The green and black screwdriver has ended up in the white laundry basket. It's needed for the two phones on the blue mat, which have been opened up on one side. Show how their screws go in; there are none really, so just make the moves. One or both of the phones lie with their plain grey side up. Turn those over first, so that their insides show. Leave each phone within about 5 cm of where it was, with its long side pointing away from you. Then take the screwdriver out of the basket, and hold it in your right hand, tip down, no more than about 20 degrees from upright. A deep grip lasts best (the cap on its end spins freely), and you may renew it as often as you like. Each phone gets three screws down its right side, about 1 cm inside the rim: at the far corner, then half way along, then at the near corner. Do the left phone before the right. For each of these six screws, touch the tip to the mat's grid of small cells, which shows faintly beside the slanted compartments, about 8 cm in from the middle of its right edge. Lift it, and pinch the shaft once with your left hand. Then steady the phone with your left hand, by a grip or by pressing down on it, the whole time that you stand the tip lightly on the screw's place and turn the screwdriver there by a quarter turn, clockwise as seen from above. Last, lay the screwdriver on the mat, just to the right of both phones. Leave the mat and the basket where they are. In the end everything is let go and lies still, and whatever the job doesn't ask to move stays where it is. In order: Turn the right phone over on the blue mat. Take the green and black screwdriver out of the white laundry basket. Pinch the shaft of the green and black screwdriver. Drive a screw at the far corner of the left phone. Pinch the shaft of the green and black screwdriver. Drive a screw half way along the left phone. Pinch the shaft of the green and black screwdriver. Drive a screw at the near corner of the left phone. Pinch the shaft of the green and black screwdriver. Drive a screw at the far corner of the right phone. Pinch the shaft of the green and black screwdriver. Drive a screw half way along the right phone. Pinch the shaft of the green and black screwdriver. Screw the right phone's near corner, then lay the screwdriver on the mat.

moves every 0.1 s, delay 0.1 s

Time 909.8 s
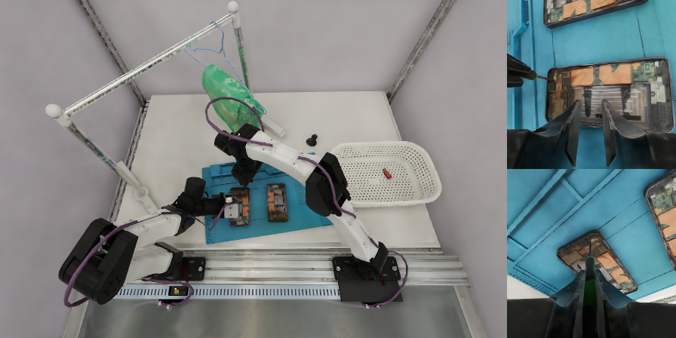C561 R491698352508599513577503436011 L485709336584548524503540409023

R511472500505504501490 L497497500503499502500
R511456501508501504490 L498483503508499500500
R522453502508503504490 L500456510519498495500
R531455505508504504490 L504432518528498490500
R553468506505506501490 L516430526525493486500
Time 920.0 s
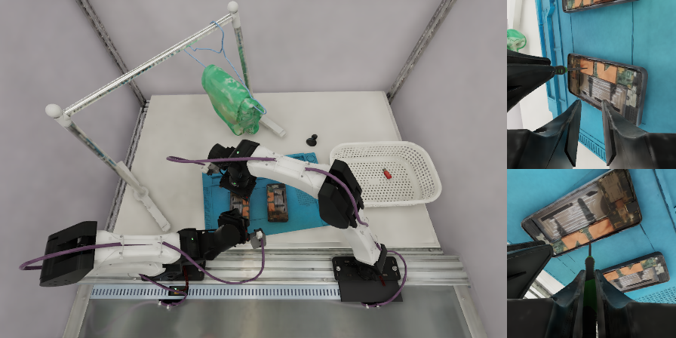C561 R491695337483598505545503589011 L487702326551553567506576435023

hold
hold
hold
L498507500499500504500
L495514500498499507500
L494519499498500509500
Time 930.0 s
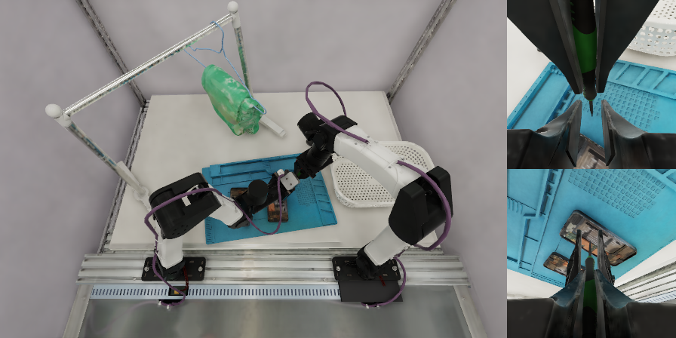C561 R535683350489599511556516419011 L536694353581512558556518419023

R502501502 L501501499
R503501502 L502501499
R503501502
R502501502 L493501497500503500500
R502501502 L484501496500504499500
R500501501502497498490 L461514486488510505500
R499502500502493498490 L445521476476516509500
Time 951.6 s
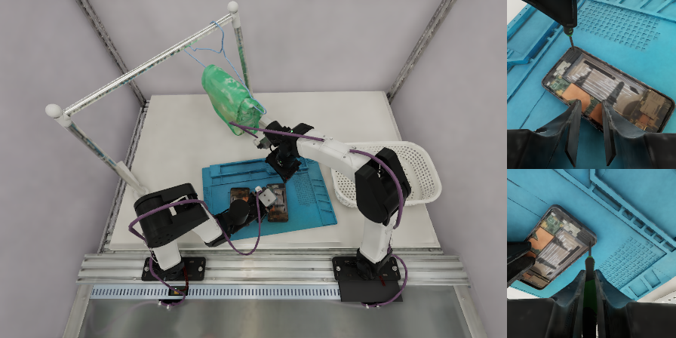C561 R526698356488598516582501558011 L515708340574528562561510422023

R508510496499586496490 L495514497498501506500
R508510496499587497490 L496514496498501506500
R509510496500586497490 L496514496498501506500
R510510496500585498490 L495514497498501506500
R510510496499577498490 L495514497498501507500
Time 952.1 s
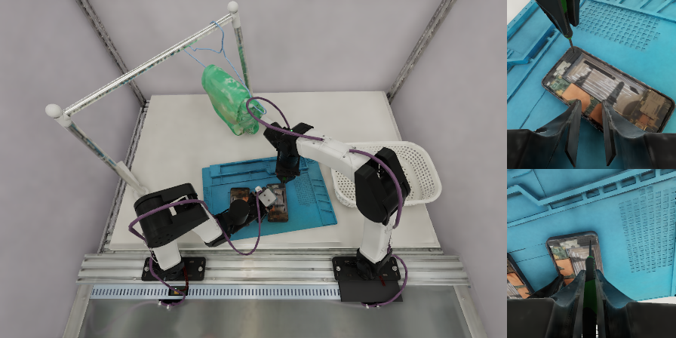C561 R526698355504598519594503466011 L515708340574528562561510422023

R510510496499570497490 L495514497498501507500
R509499497501542499490 L495515496498501507500
R508487498504518500490 L495515497499501507500
R507470500508505503490 L497500498501501503500
R507454501512502505490 L498486500503501500500
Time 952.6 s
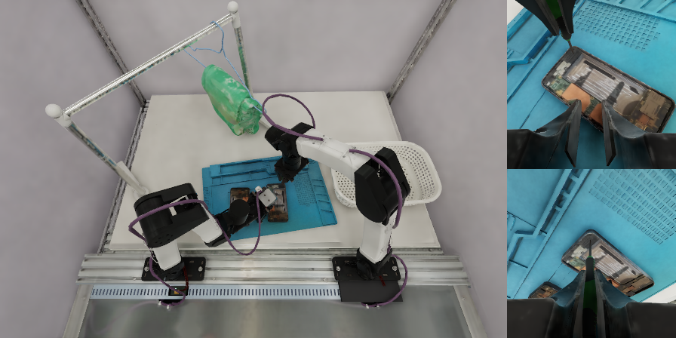C561 R526698355509598515568505427011 L515708340574528562561510422023

R518452499508504503490 L503461503507501493500
R528457497504506500490 L509437506511501487500
R543474494496509494490 L524430514514503484512
R552485495491510491490 L538426521516505483512
R550495500493510492490 L554437531516508486518
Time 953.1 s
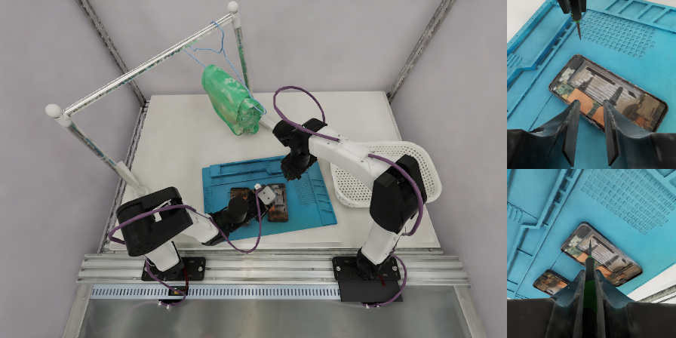C561 R533690353510598515564505423011 L518700341575524561560511421034

R542502504495509494490 L561448536516510490511
R525511506499505497490 L554465536515508492512
R515519505501503498490 L544474532514506491506
R509518502501501498490 L523485519510503493500
R507515501501501498490 L507491510508501493500
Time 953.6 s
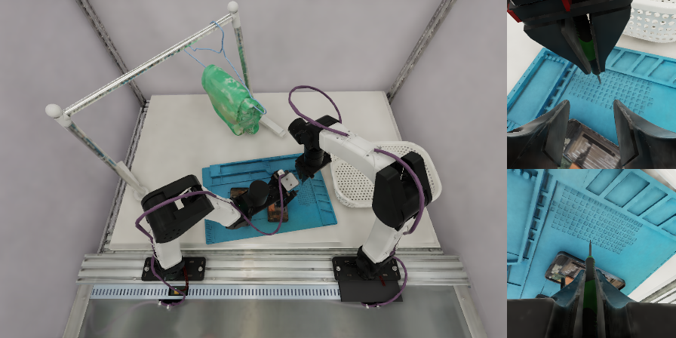C561 R543695353515599508557498418011 L535700351580522556554515417049

R506507502 L502479507509500491500
R506502502 L503471507509500489500
R506498503 L503467508510500489500
R506497503 L504465508510500489500
R506497502 L504466508510500489500
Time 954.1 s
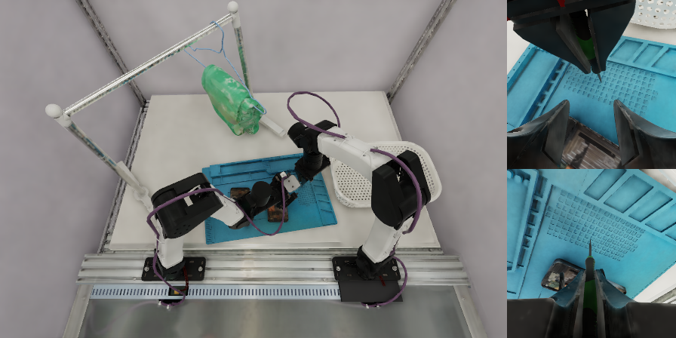C561 R543698353515599508557498418011 L535703351580524555553516417049

R506497502 L504466508510500489500
R506497502 L504467508509500489500
R506497502 L504470506508500490500
R505497502 L505474504506500491500
R504497502 L504478502505500493500
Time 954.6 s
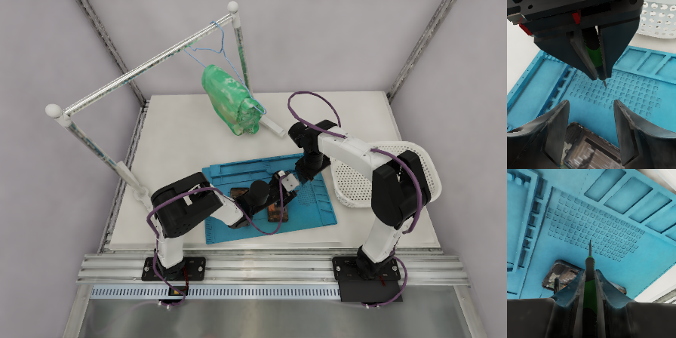C561 R543698354515598508556498417011 L535699352581517557554517418049

R502497501 L503483501504500494500
R501498501 L502487501502500496500
R501498500 L501491500
R500498500 L501495500
R500498500 L501497500
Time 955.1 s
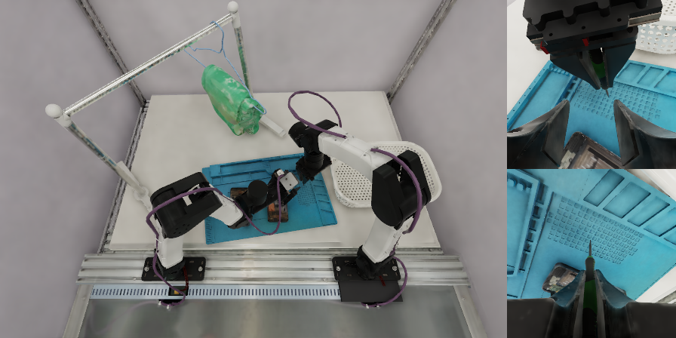C561 R544698354517598509556498417011 L536694353581511557555518418049

R500497500
R500497500
R500498500 L500502499
L500502500
hold
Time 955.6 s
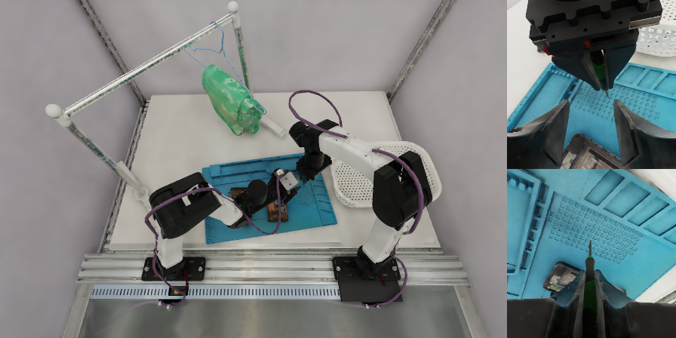C561 R544697354516598510556499417011 L536694353581511557555518418049

hold
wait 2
R500506499497499499490
R501512498495499498490
R501516497494500497490
R501519496493500496490
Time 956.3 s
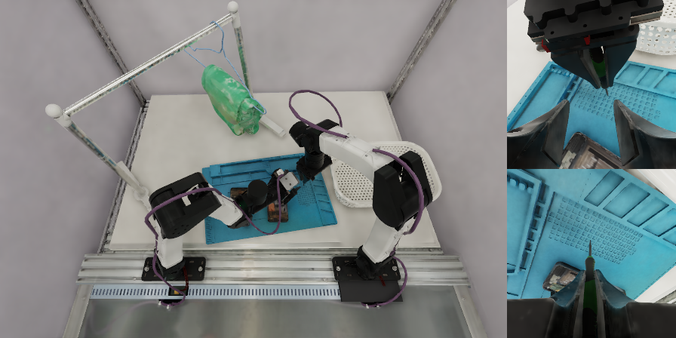C561 R544697354517598509557498418011 L536694353581512557555517418049

R501521496493500496490
R501519496493500496490
R500515496495500497490
R500512497496500498490
R500512497496500498490
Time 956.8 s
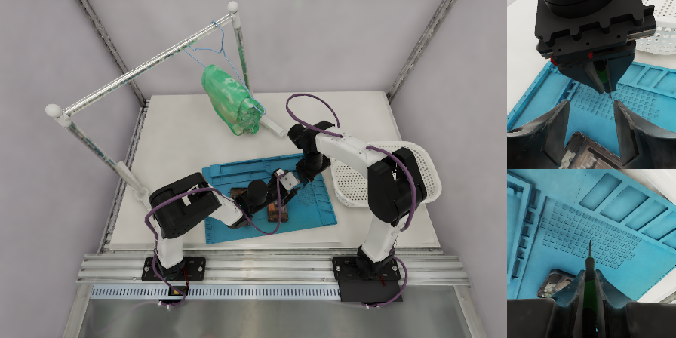C561 R545700354519598506557494418011 L536695353581512557555517418049

R500512497496500498490
R498500497499500501490
R496488498502500503490
R483465492504499515490
R469444487506498527490
R464440485505498530490
R465448484503498528490
R477473489499498517490
R487490494498499508490
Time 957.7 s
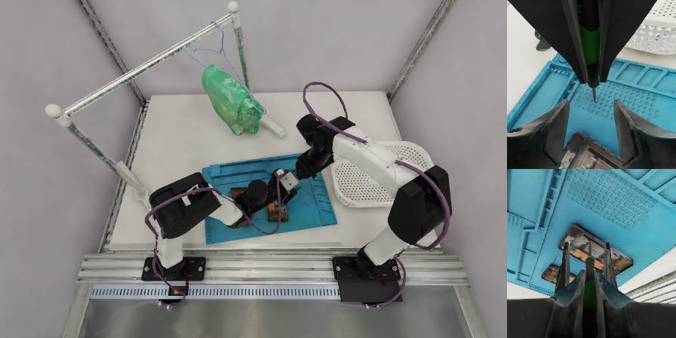C561 R537684351494599514557515419011 L536695353581512557555517418049

R492495497499500504490 L501499500501500500460
R494495498499500503490 L501499500501500500460
R494495499499500503490 L500499500501500500462
R494495499499500503490 L501499500501500500489
R494495499499500503490
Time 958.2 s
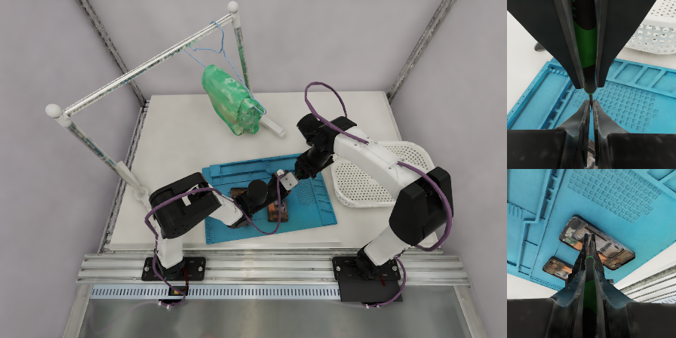C561 R537684351493599514557516419011 L536695352582512556554517417002

R494495498499500503490 L499499502
R494495499 L500499502
R494495499
R495496499
R495496499
R496498499 L499501501500499501522
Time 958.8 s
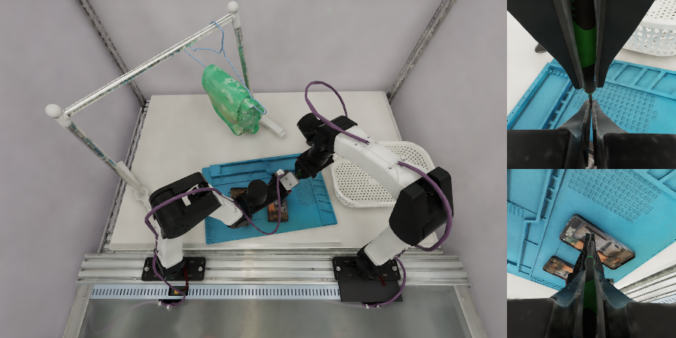C561 R537683351493599514556515419011 L536694352582511556554517418002

R496498499 L499501501500500501522
R496499499 L499502500500500501519
R501501502 L500502499
R503502503 L500502499
R503502504502501498490 L500502499
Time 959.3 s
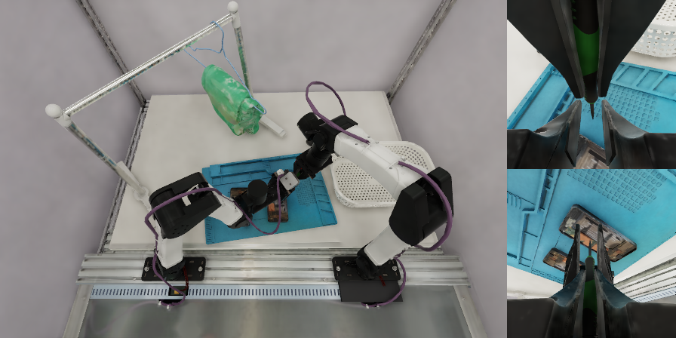C561 R535682349489599511556516419011 L536694353582511557555518418023

R503502504502501498490 L500502499
R503501503 L492502491500500500500
R503501503 L484501482500499500500
R502502502502495498490 L464515464504499517500
R501502501503491498490 L447525449508499533500
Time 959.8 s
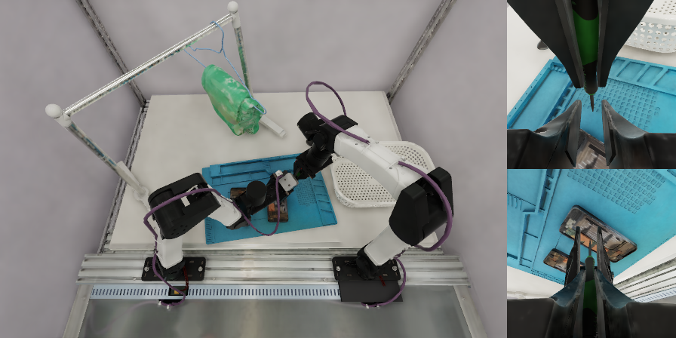C561 R535682350489599511556515418011 L532696350580514558555519419023

R499503499505476497490 L440529445516502552500
R497505498506463496490 L435537449520503566500
R494507496508448495490 L455536468518502555500
R490508494509437494490 L472536481513502541500
R487509494510429494490 L487527494506500523500
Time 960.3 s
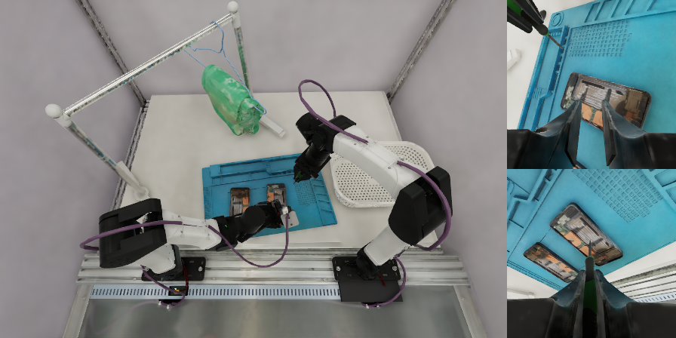C561 R535684348489599512582516445011 L519698330571540558529558424023

R485509494510424494490 L498513499502499508500
R484509494510423494490 L502506500
R483510493510423494490 L502506498
R483509493510427495490 L501506499
R484509493509432496490 L501506499
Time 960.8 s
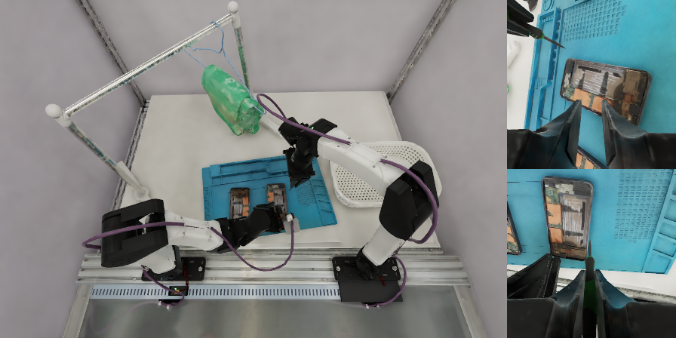C561 R530687344487599511596510527011 L518700331568544559525562425023

R483511496508443498490 L501506499
R482515498507453499490 L501506499
R484520499505469500490 L501505499
R488524498502481501490 L501502499
R495522496499490500490
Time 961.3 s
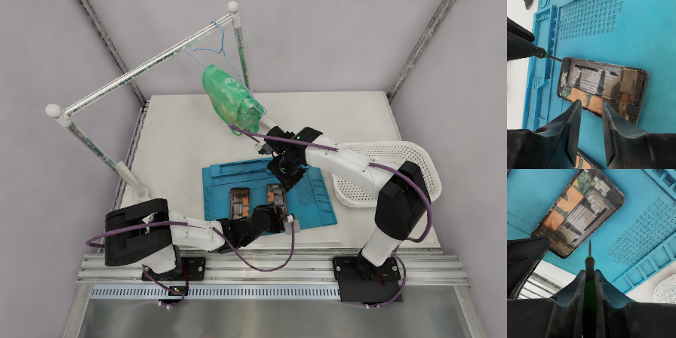C561 R526690342484598511571504570011 L518702331567545559524562425023

R498518495498494499490
R497512495498495500490
R497510495498496500490
R497509495498496500490
R497509495498496500490
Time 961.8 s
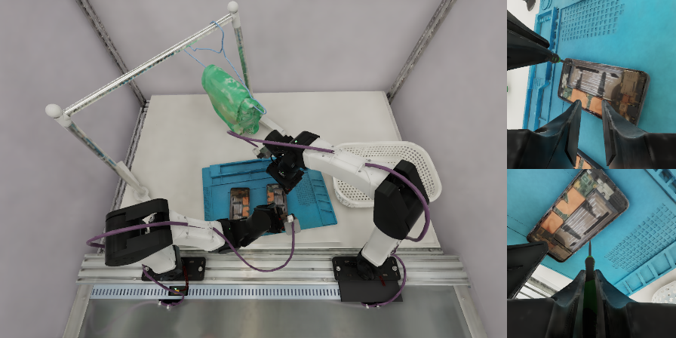C561 R526692342485598511570503571011 L519701331568544559525562426023

R497509495498496500490
R497509495498496500490
R498508495498496500490
R498506496498497501490
R498502498
R498500499
hold
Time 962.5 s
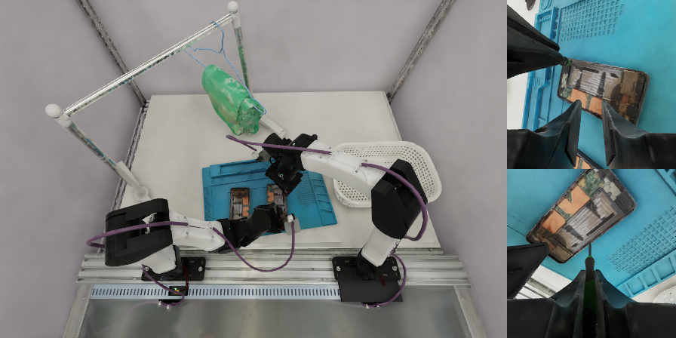C561 R525695341484598508568505573011 L519701331568544559525562425023

hold
hold
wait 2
L498508499499501503500
L497516499498501506500
L496520498498501507500
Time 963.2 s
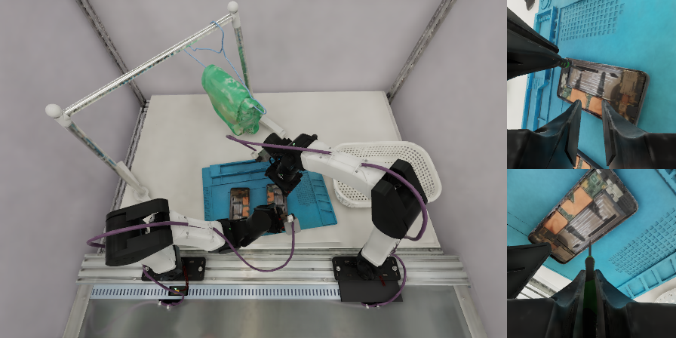C561 R525695341484598508568505573011 L518703331567545559525562425023

L496521498498501507500
L497516498498501506500
L497514498498501505500
R501505500499500498490 L497512498498501504500
R502511499497500497490 L497513498498501505500
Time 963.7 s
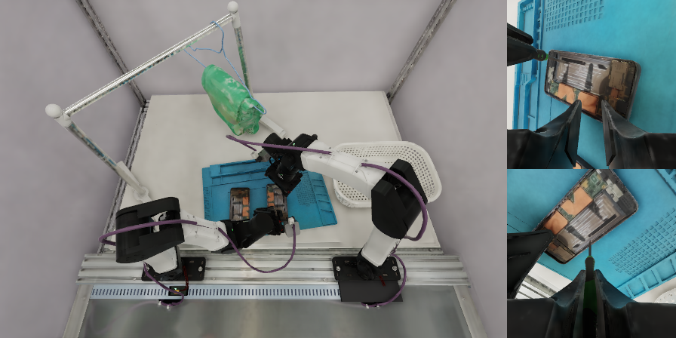C561 R525695341484598508568505573011 L517708330564549558521562424023

R502514499497500496490 L497513498498501505500
R502516498496500495490 L497513497498501505500
R502514499497500496490 L497513497498502505500
R502512499497500496490 L497513497497502505500
R502508499498500497490 L497513497497502505500
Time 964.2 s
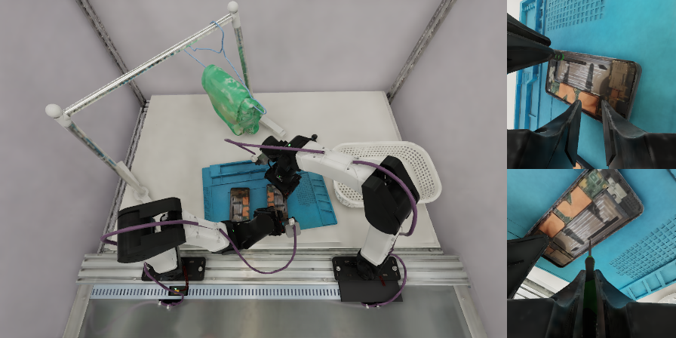C561 R526699340488599504568505573011 L517708330564549560522563425023

R501505500 L497513497497502505500
R501505500 L497513497497502505500
R501505500 L497513497497502505500
R501505500 L497513497497502505500
R501505500 L497513497497502505500
R505505501501522495490 L497513497497502505500
R508505502503544492490 L497513497497503505500
R508505501503567491490 L497513497497503505500
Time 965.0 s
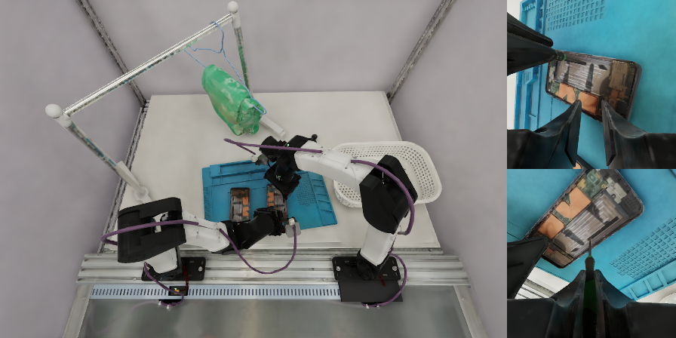C561 R526699340490599505576505565011 L517708330564549560522563425023

R508505499503581490490 L497513497497503505500
R508505499504586491490 L497513497498503506500
R509505498504587491490 L497513497498503506500
R510505498504586491490 L497513497498503506500
R511505498503585492490 L497514497498503506500
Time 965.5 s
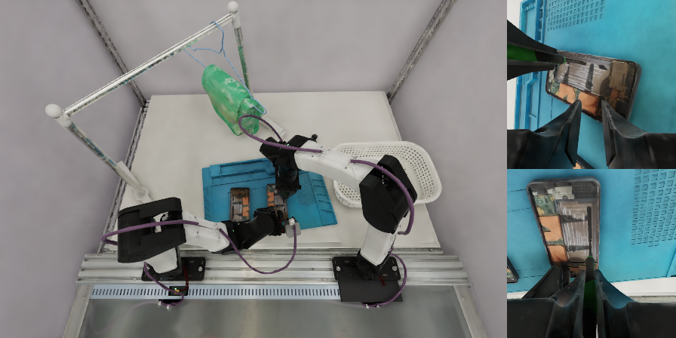C561 R525699340504599511598498480011 L517708330564549560522563426023

R511504498503577492490 L497514497498503506500
R511504498502570493490 L496514497498503506500
R510493499504542497490 L496514497498503506500
R509482500506518500490 L496514497497503506500
R508466501510505504490 L498500497499503502500
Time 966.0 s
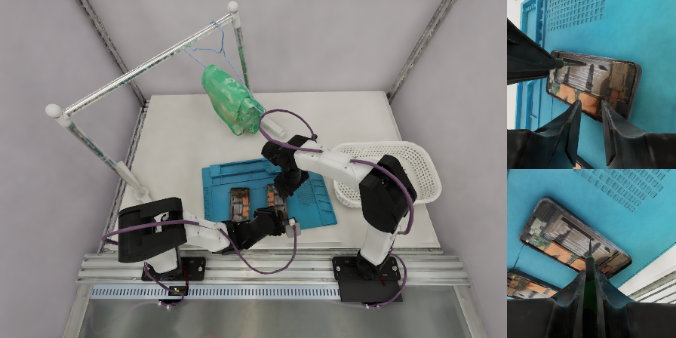C561 R525699340512599506564497423011 L518708330564548560521564426023

R508449503514501508490 L500486498500503498500
R519450509511502505490 L504464499502503491500
R531461513506502500490 L508442500504503484500
R546481522499503492490 L522435510499504471512
R556492530496503488490 L533442518492505464512
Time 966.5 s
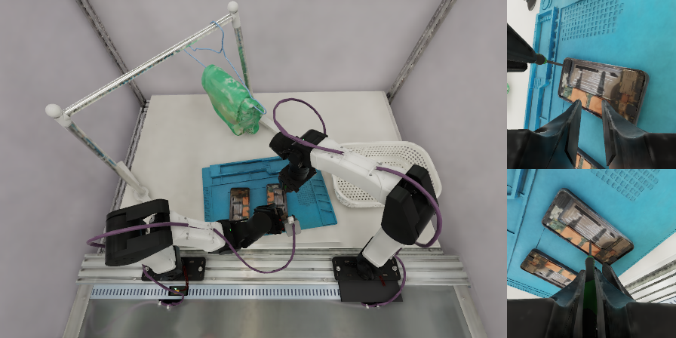C561 R529687343504599514562508422011 L520696330570538560528562427026

R551502533496503488490 L545457537483505455518
R544512532498503489490 L555461550477505446511
R528518522500502492490 L551477550479504452512
R515519516503501496490 L541487544484502459506
R509516508503500497490 L524495524492502476500
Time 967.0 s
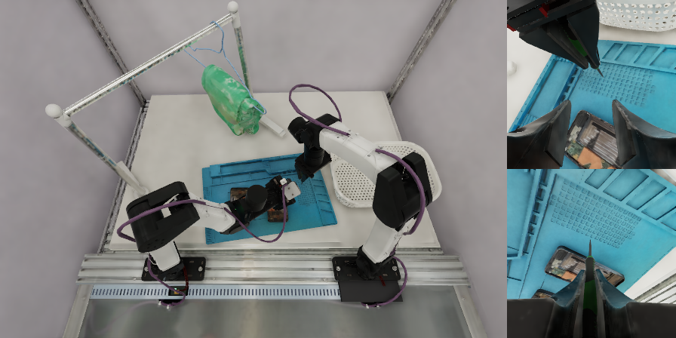C561 R542693354513599508557499418011 L533694350580518558554524419049

R510515501501500496490 L510501512498501490500
R509509500501500496490 L503496504501502496500
R509504500501500496490 L502491503503502497500
R509500501502500497490 L502492503502502498500
R509499502502500497490 L501493503502502498500
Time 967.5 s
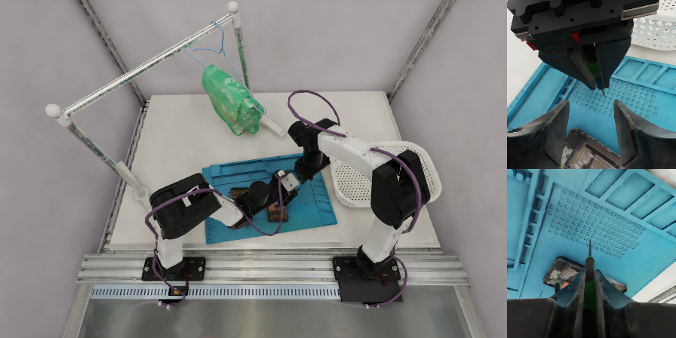C561 R542697354514599507557498418011 L535696352581514558555517419049

R509499501502500496490 L501494503502502498500
R508498501502500496490 L501494503502502498500
R508498501501500497490 L501494503
R506498500 L501496501
R504498500 L501497500
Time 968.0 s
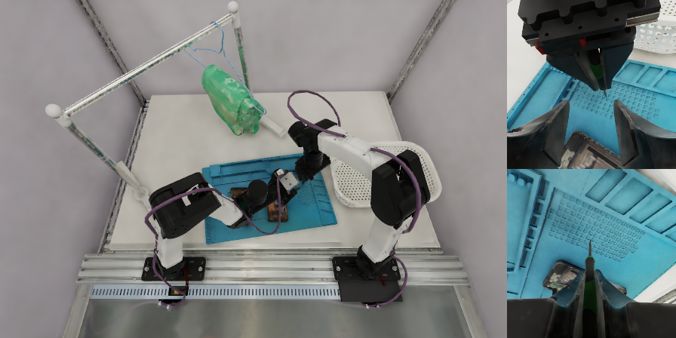C561 R543697354516598508557498418011 L536695353582512557555517418049

R503498500 L501498500
R502497501
R501496501
R500497500
R499497500
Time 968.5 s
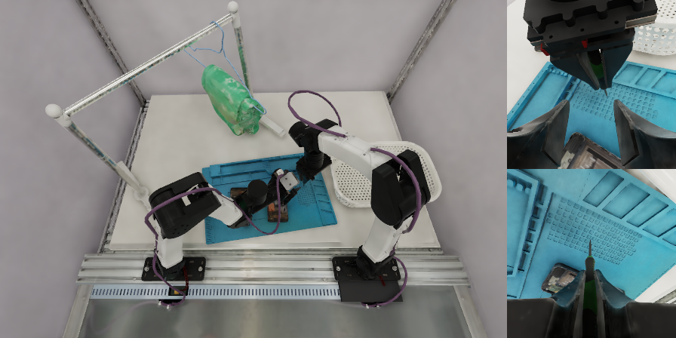C561 R544698354517598508557497418011 L536694352582512556554517418049

R499497500
R499497500
R499497500
R499498499
hold
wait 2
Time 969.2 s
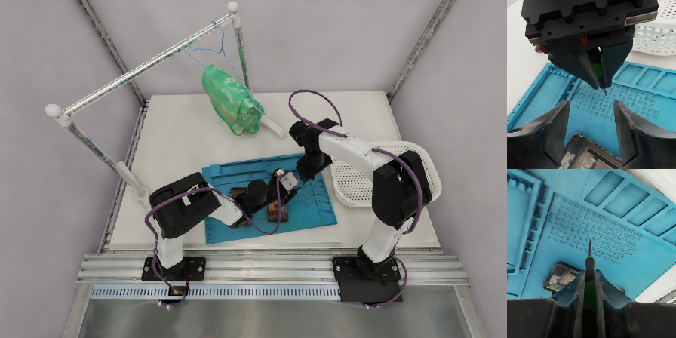C561 R544697354516598509557498418011 L536694353582511556554517418049

hold
R499506498498500499490
R500512497496500498490
R500516496495500497490
R501519496494500496490
R502522495493500496490
R503523495492500496490
R502519496494500496490
R501515496495500497490
R501512497496500498490
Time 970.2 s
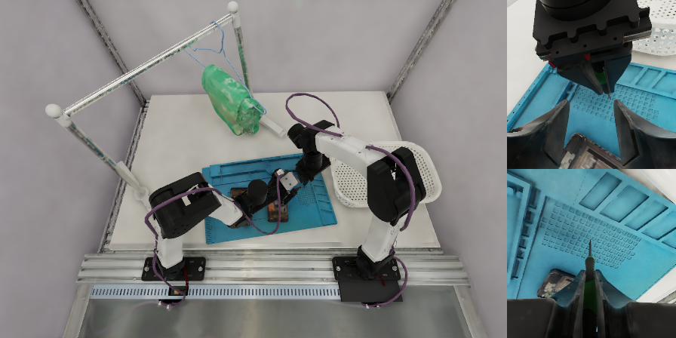C561 R545700354519598505557493418011 L536694353582511556554517418049

R502511497496501498490
R500499498500500501490
R497487498503500504490
R483465492505500515490
R470444487506499527490
R465443484505499530490
R467454484502499527490
R479478490499499516490
